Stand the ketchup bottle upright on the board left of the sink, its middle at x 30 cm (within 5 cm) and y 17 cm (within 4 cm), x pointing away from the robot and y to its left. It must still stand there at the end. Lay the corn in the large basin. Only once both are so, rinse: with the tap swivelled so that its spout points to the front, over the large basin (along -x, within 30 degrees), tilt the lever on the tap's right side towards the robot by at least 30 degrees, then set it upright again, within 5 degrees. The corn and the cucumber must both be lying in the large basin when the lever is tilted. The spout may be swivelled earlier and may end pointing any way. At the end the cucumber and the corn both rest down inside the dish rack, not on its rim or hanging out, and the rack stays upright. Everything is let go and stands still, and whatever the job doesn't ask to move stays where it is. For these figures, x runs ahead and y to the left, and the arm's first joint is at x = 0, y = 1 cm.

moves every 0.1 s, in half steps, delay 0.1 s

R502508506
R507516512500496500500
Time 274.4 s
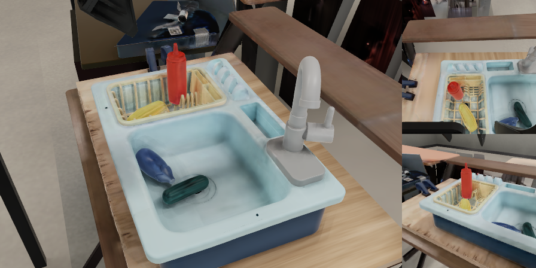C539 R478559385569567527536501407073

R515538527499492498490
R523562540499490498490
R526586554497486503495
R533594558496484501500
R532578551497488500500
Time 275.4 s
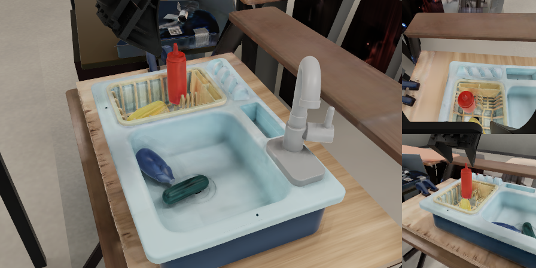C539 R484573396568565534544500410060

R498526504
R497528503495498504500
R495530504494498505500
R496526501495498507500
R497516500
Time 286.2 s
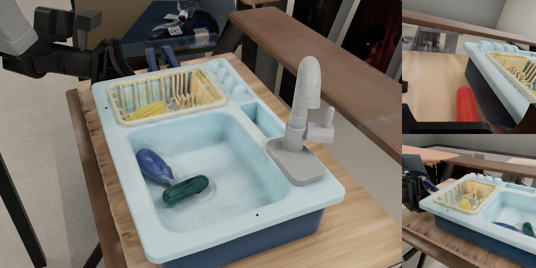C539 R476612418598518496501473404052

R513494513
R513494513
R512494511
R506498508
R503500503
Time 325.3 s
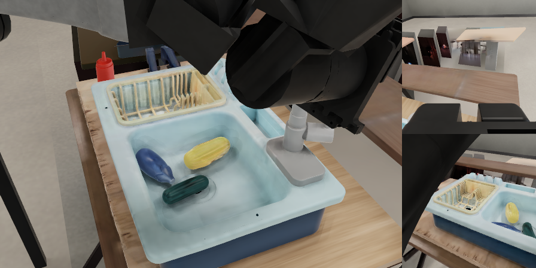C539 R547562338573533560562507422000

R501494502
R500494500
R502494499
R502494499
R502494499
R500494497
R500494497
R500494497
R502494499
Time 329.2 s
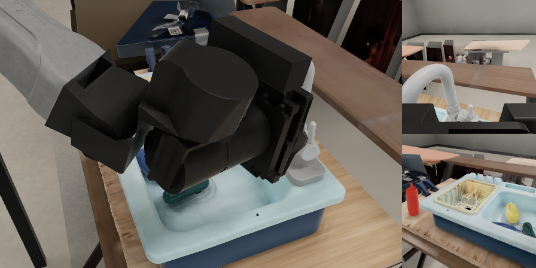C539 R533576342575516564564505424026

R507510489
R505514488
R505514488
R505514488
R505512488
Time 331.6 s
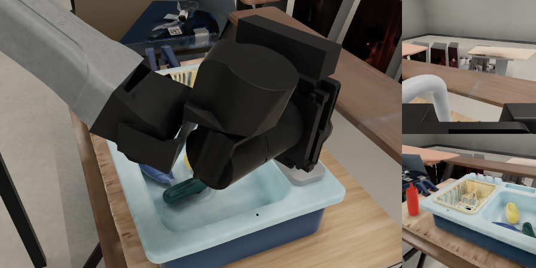C539 R541576347571512569569498428026

R499512511
R499512511
R499512511
R499512511
R499512511
R499508508
R498504504
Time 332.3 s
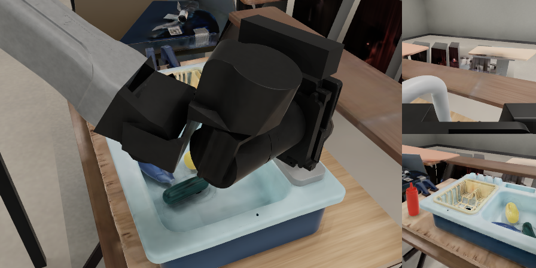C539 R541577348571513569570499429026

hold
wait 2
R497498500
R497498500
R494496502500500500495
R490494503500500500495
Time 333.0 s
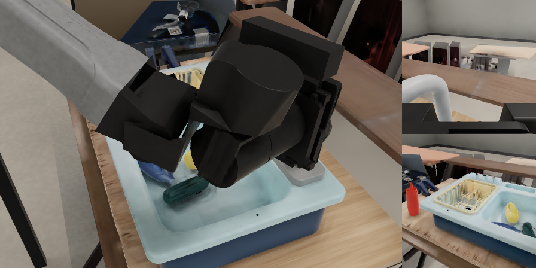C539 R541577348570513570570500429026

R484494503
R478494505
R471496503501502502500
R469488503
R469476500500502497500
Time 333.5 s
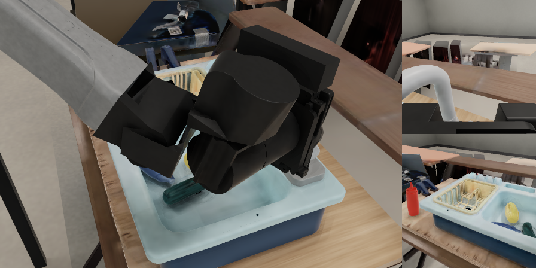C539 R539581349570515570570503429021

R470470499500502497500
R470472499500502497507
R469476500500502497507
R472476500500502497505
R475478498
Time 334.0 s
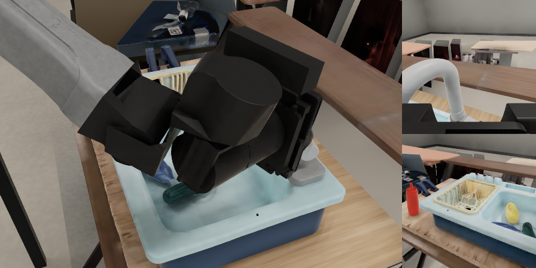C539 R536581349570516569569505428028

R471476490500504497500
R466476481500506497500
R457474471502510499500
R454472460500512497500
R455480462500512500500
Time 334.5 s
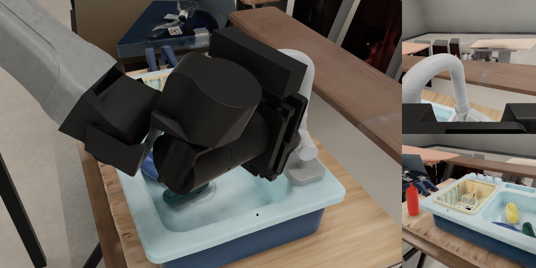C539 R531581347572517567567506426028

R460486468501510502500
R470504486503506503495
R476520499504502507495
R481524505504500507483
R487520506502500506490
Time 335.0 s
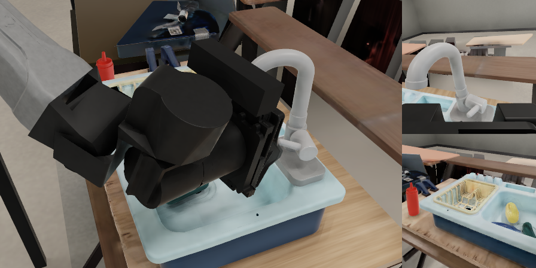C539 R526582343574518564564509424018

R488516505504500505492
R488516502504500505506
R490514501
R490514501503502503507
R490514501
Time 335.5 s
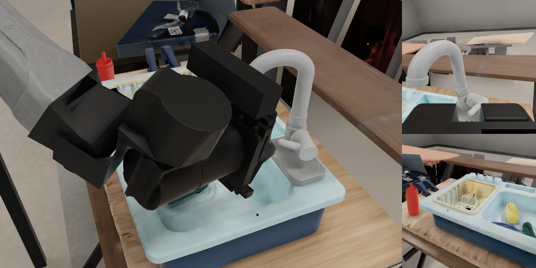C539 R526583343574518565564510424004

R492512499
R494506499
hold
R502496499
R502494499
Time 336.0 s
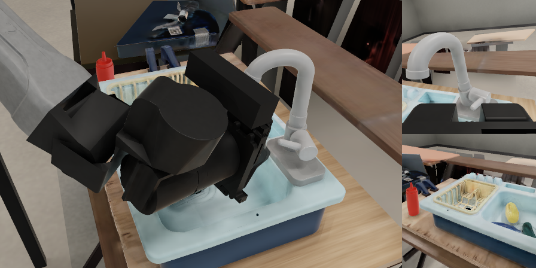C539 R525585344574519565564513424004

R503494497
R502496499
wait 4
R503498500
R507498502498498501500
R517496504499498498500
R525494505497496497500
R532490504496496495500
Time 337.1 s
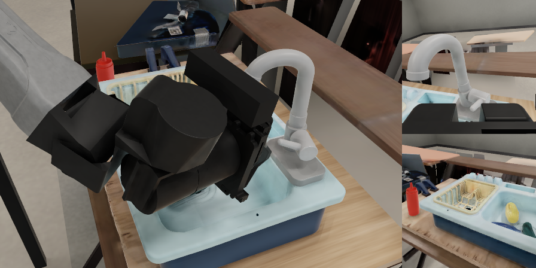C539 R525585344574518565564512424004

R536488509496494495500
R535488510496494495500
R535490510496494495500
R534492513498494494500
R536496515496494495500
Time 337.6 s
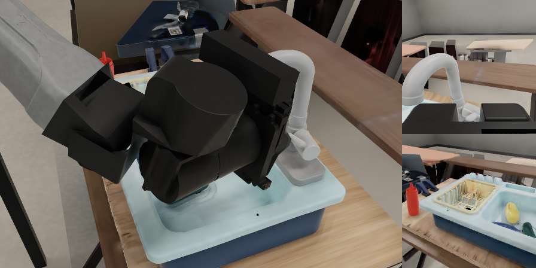C539 R531579344574515566566506425004

R536502515497494497500
R537504513497494497500
R530510511
R525514511
R518512509
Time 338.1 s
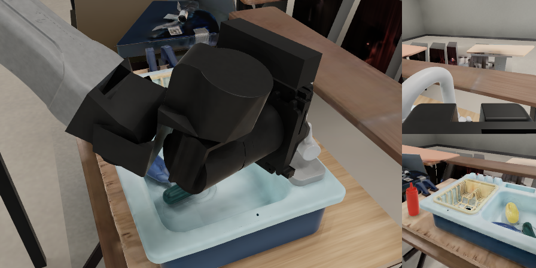C539 R536577345573513567568502426004

R514510507
R511510507
R509510505
R509510505
R508510504
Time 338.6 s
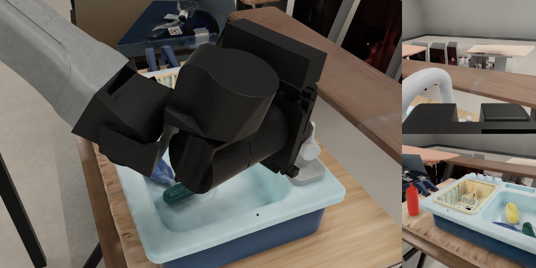C539 R537577345573513567568502427004

R503510503
R501510502
R500510503
R500508503
hold
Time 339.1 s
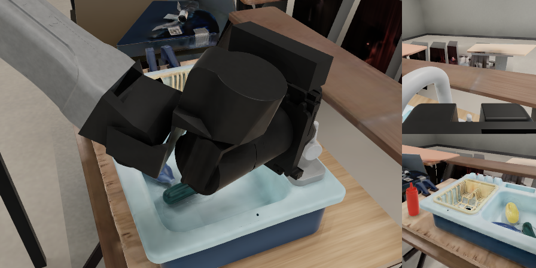C539 R538578346572514568568502427004

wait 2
R495498497
R491496492
R475494479500498500507
R462490464500498497507
R437482453499502498500
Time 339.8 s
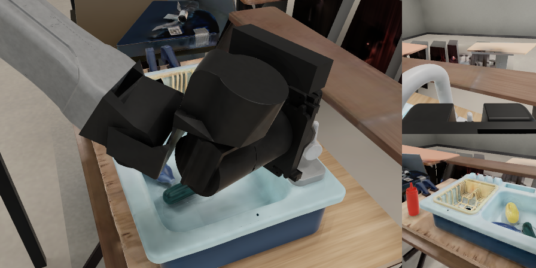C539 R538579346572515568568503427008

R418472436497510500500
R403454440494520502500
R402434451488526502500
R407444473486524512510
R416468484485520523511
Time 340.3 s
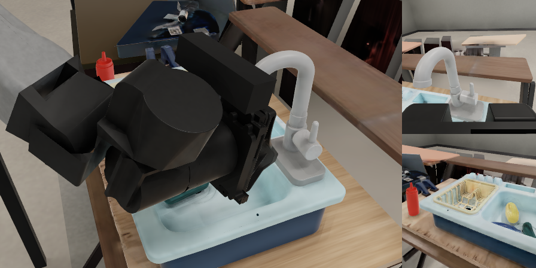C539 R523577337577520561561506421013

R426508499486504540518
R427546509491490555511
R432558518494476565513
R431570526496466571500
R424580537499464571500
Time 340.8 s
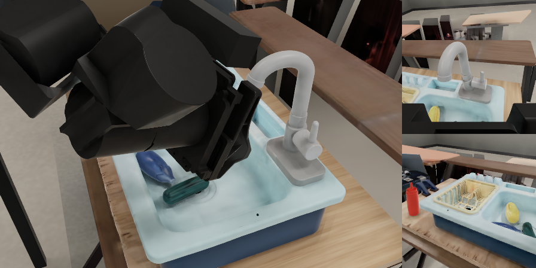C539 R514576337568541560561512422036

R414580543501464567500
R416560539501474554500
R431538526501480538500
R452518511498490520500
R473506502496494508500
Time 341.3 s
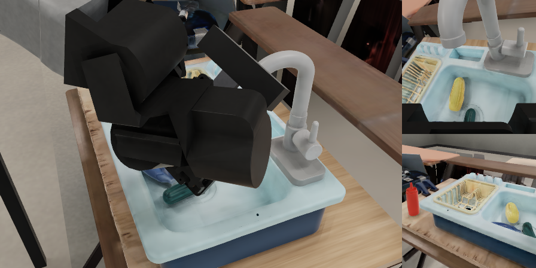C539 R503588344537559572567536435038

R486502496
R493500495
R496500495
R498498494
R498498494
